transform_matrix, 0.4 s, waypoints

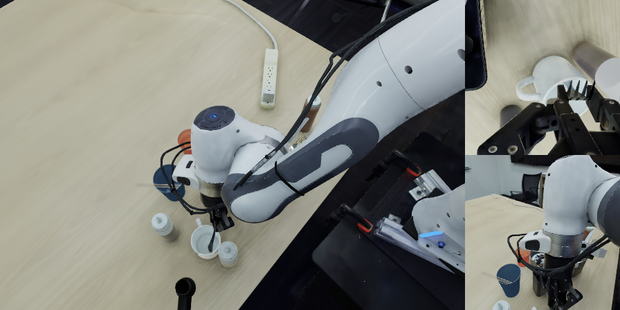R 402 452 136, -19 22 -96, -94 26 24, 27. Camera 237 549 894, 33 -30 -90, -69 -73 -1
matrix: -0.299 -0.936 -0.187 0.402 -0.942 0.258 0.215 0.452 -0.153 0.240 -0.959 0.136; gripper: 0.027

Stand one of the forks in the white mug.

matrix: -0.296 -0.940 -0.170 0.410 -0.941 0.256 0.220 0.458 -0.163 0.225 -0.960 0.124; gripper: 0.044
